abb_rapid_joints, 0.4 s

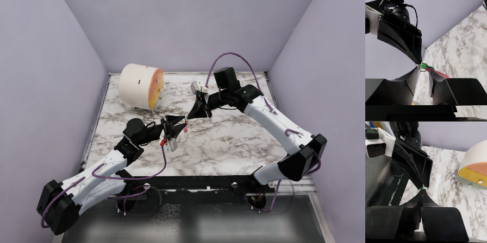R joints 33 88 87 -42 -62 -40, 229 9 296, -20 92 -33, 98 21 -1, 2. L joints -39 53 29 28 37 50, 212 37 273, 25 -97 5, -59 -19 -78, 31. Camera -113 44 852, 49 -1 -87, -1 -100 0
T_ROB_R: MoveAbsJ [33.3,87.7,86.7,-42.4,-61.6,-39.8], vmax, fine, tool0;
T_ROB_R: g_MoveTo 1.8;
T_ROB_L: MoveAbsJ [-39.5,52.6,28.6,28.0,37.1,49.7], vmax, fine, tool0;
T_ROB_L: g_MoveTo 30.7;

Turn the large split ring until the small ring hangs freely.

T_ROB_R: g_MoveTo 0.0;
T_ROB_L: MoveAbsJ [-39.1,52.1,28.4,27.2,36.5,49.4], vmax, fine, tool0;
T_ROB_L: g_MoveTo 56.1;
